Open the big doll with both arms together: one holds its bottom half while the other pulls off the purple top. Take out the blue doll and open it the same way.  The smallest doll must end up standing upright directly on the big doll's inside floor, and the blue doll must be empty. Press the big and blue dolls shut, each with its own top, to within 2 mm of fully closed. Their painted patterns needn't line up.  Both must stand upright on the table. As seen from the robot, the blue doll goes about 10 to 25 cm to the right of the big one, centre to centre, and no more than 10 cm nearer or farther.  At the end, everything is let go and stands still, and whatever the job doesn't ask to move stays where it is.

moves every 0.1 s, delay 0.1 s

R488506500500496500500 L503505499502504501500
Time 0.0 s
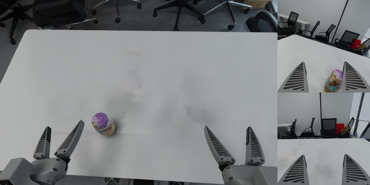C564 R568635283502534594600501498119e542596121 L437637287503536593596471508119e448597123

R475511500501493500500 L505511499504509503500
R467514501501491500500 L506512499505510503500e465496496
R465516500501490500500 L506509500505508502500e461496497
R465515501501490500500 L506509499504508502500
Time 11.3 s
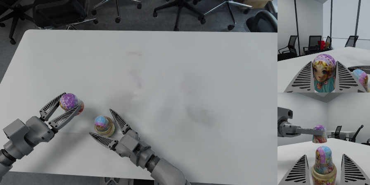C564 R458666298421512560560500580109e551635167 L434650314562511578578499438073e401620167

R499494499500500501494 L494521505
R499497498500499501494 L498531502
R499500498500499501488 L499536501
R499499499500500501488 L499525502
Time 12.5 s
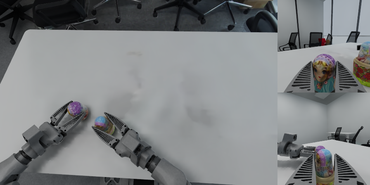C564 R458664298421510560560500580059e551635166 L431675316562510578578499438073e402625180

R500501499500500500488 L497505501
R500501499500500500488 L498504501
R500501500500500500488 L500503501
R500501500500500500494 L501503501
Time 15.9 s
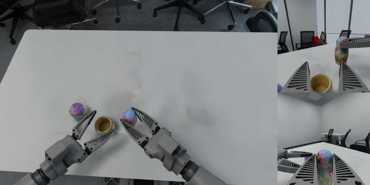C564 R488646298428511568568500573049e559630154 L467658296565518574575501434099e400612154

R520502499500501501500 L530505489497500502500
R524505500500503500500 L536504486497501501500
R514503499 L523502491
R512508499 L523503491
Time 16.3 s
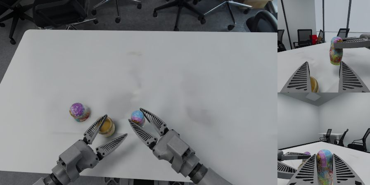C564 R495647298429511570570500571049e560629152 L478659292566521573574500433099e402612152

R515513500501502501500 L530505489498501501500
R518516500501503500500 L535504487498501502500
R512510500 L522503492
R508513500 L517513494498501500500
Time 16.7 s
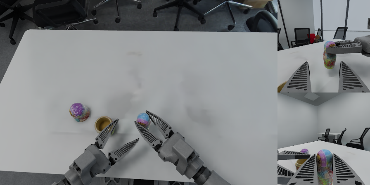C564 R501653297431511572572500569049e561628151 L489661288566523571573501432099e405613150

R506519501500501501500 L518526493498501501500
R506520502 L519528494498501502500e512511504
R503509502 L511515498
R501506502 L505513501
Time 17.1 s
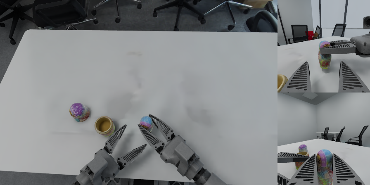C564 R503661297432512572573501568049e560629151 L495669284567526570572500431099e407615151

R500507502 L503517500
R499507502 L502517501
R499504502 L502513501
R499502502 L502510501
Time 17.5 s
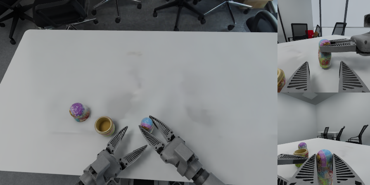C564 R504666297432511573573501568049e560630153 L495676284566526570573500431099e409617152

R498502501 L502508501
R498501501 L502507501
R499500502 L502506500
R499499502 L503505500
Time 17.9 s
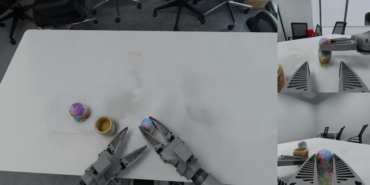C564 R503668297432511573573501568049e560630154 L495679285566526570573500431099e410619154

R499500501 L503505500
R499501501 L502505501
L502503501
L503501501
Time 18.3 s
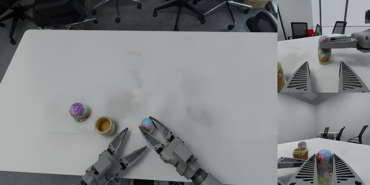C564 R503668297432510573573501568049e559630154 L495682285566526570573500431099e410619154

L503499500
L502499500
L502499500
L502499500
L502499500
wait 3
L510501510
L517502518
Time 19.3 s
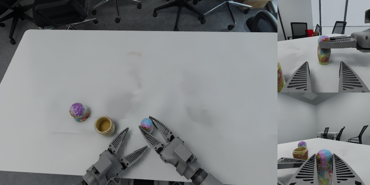C564 R503668297432510573573501568049e559630154 L497681285567526570572500431099e410620155

L512504518
L508504516500499500494
L508505514500499500494
L507504513499499500488
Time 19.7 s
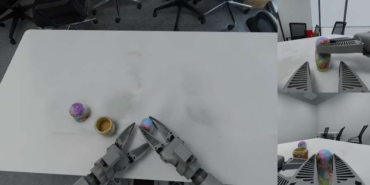C564 R503668297432510573573501568049e559630154 L503682291567525570572500430094e413624160

L505504510499499500488
L504503508500500500488
L503504507500500500493
L503503506
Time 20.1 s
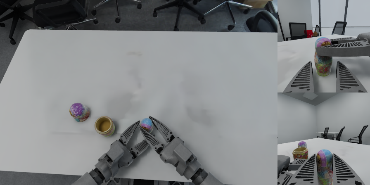C564 R503668297432510573573501568049e559630154 L506682294567525570572500431076e415627163

L503502505
L502503505
L502504505
L501504503
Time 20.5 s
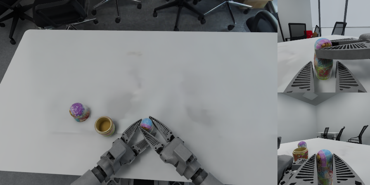C564 R503668297432510573573501568049e559630154 L508682296568524569572500430075e416628165

L499503502499499501494
L498504501499499501494
L499502500499499500488
L499503500499499500488
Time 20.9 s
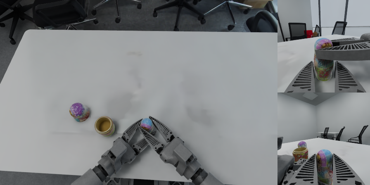C564 R503668297432510573573501568049e559630154 L508682297567525570572500431066e416628165

L498503500499500500488
L499503499499500500488
L500502499499500500494
L500502499499500500494
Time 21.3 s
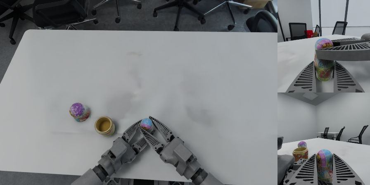C564 R503668297432510573573501568049e559630154 L508682297567525570572500431059e416628165

L499502499499500500494
L499502499499500500504
L500502499
L500502499
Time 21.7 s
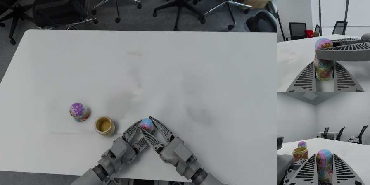C564 R503668297432510573573501568049e559630154 L508682297567525570572500431059e416628165

L499502499
L499502499
L500502499
L500502499
R499494500 L499502499
R499488500 L499502499
R499478500 L500502498
R500472499 L500502498
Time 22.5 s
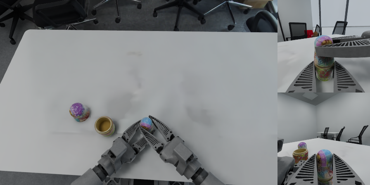C564 R503665297432510572573500568049e560630153 L508682297567525570572500431059e416628165

R505467496 L500502498
R508464492 L500502499
R517468481 L500502499
R524472473 L500502499
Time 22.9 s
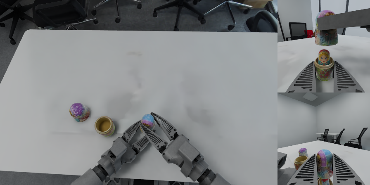C564 R506652296432510573573500568049e562627148 L508683297567525570572500431059e416628165

R523478471 L500502499
R519481473 L500502499
R515485478 L500502499
R513486482 L500502499
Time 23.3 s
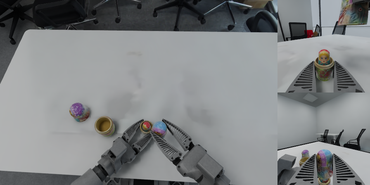C564 R515643286432511573573500568049e565620139 L508683297567525570572500431059e416628165

R507491490 L500502499
R501495495 L500502499
R499497499 L500502499
R500497499 L500502499
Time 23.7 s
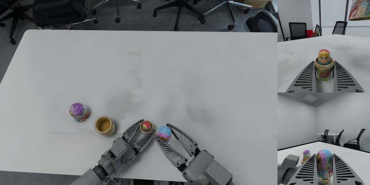C564 R517641282432511573573501568049e566616135 L508683297567525570572500431059e416628165

R500497500 L500502499
R500497500 L500502499
R500498500 L500502499
R500498500 L500502499
L500502499
L500502499
L500502499
L500502499
L500502499500500500515
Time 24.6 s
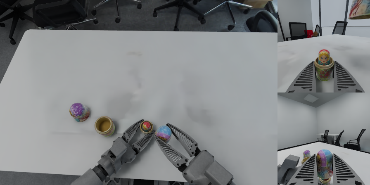C564 R517641282432510572573500569049e566616135 L508683297567525570572500431059e416628165

L500502499500500500515
L500500500500500500511
L500498500
L500498500
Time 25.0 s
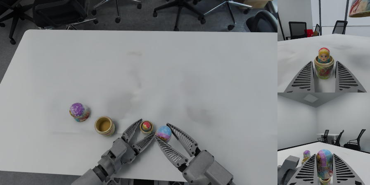C564 R517641282432510572573500569049e567616135 L508684297567526570572500431073e416628165

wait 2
L499490500
L498483499
L496480497
L496478496
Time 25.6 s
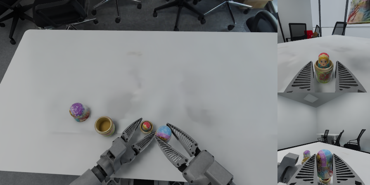C564 R517641282432510572573500569049e567616135 L508679296567525570572501431073e416627164

L497481497
L497485497
L497493498499500500494
L498499499500500500494
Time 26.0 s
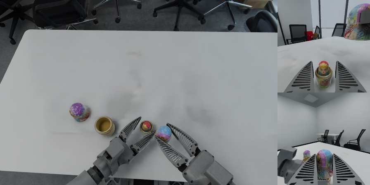C564 R517641282432510572573500569049e567616135 L507671295567525570572500431072e414625161

L498502501500500500488
L498501501500499500488
L499500501500499500488
L499500501500499500488
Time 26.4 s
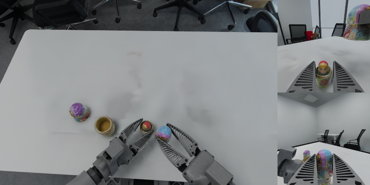C564 R517641282432510572573500569049e567616135 L507671295567526570572500431054e414625160

L499500501500500500488
L499500501500500500488
L499500501500500500488
L500500501500500500488
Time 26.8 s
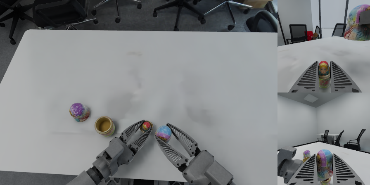C564 R517641282432510572573500569049e567616135 L506671295567525570572500431033e414625160

L500500500500500500488
L500500500500500500488
L500500500500500500488
L500500500500500500494
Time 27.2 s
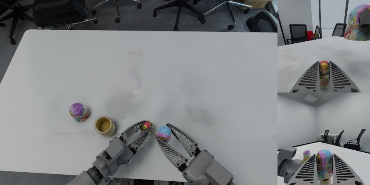C564 R517641282432510572573500569049e567616135 L506671295567525570572500431029e414625160

L500500500500500500494
L500500500500500500494
L500500500500500500504
hold
